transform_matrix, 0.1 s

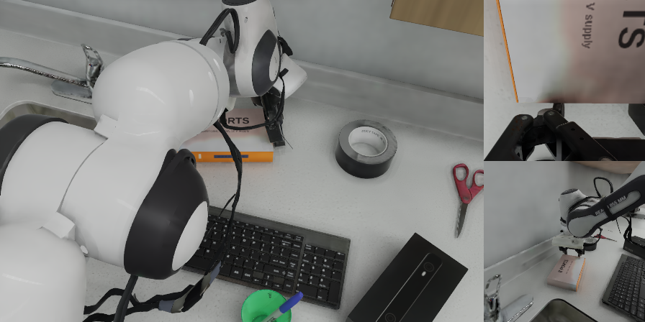R 738 -137 19, 6 -22 -97, 96 28 -1, 65. Camera 76 -250 808, 57 17 -80, 28 -96 0
matrix: -0.278 0.959 0.060 0.738 0.933 0.284 -0.222 -0.137 -0.230 -0.005 -0.973 0.019; gripper: 0.065

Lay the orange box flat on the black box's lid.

matrix: -0.374 0.922 0.097 0.726 0.893 0.387 -0.229 -0.100 -0.248 0.001 -0.969 0.023; gripper: 0.066
